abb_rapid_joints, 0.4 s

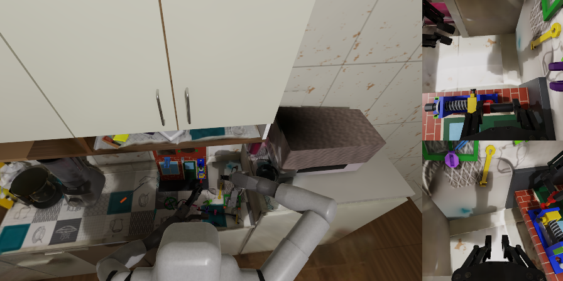R joints 112 43 -126 -102 -34 -14 35, 523 -135 180, 52 23 -83, -9 97 21, 17. L joints -19 31 61 -87 51 16 19, 506 -2 95, 83 -55 1, 1 -1 -100, 47. Camera -78 -32 1231, 63 -2 -77, -1 -100 2
T_ROB_R: MoveAbsJ [111.8,43.1,-125.7,-102.1,-33.5,-14.3,34.6], vmax, fine, tool0;
T_ROB_R: g_MoveTo 16.6;
T_ROB_L: MoveAbsJ [-18.9,30.6,60.8,-86.5,50.6,15.5,19.5], vmax, fine, tool0;
T_ROB_L: g_MoveTo 47.1;

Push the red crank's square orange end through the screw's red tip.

T_ROB_R: g_MoveTo 16.8;
T_ROB_L: MoveAbsJ [-19.5,30.2,60.7,-85.7,50.4,15.1,19.2], vmax, fine, tool0;
T_ROB_L: g_MoveTo 3.3;
